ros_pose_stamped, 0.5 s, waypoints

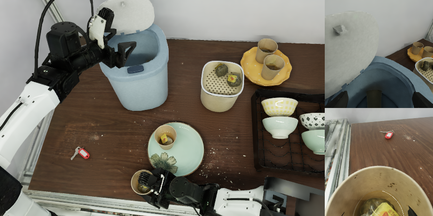R 146 124 43, 25 88 -40, 96 -27 0, 65. L 501 180 322, 75 -60 -29, -62 -78 0, 80. Camera -2 7 862, 46 8 -89, 4 -100 -7
right_pose: {position: {x: 0.1463, y: 0.1243, z: 0.0434}, orientation: {x: -0.665, y: -0.506, z: -0.438, w: 0.332}}
right_gripper: {position: 0.0654}
left_pose: {position: {x: 0.5011, y: 0.1799, z: 0.3217}, orientation: {x: 0.760, y: -0.264, z: 0.560, w: 0.197}}
left_gripper: {position: 0.0805}

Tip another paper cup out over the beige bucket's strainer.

right_pose: {position: {x: 0.1668, y: 0.1060, z: 0.1035}, orientation: {x: -0.669, y: -0.499, z: -0.438, w: 0.334}}
right_gripper: {position: 0.0623}
left_pose: {position: {x: 0.5010, y: 0.1799, z: 0.3214}, orientation: {x: 0.759, y: -0.270, z: 0.557, w: 0.201}}
left_gripper: {position: 0.0815}
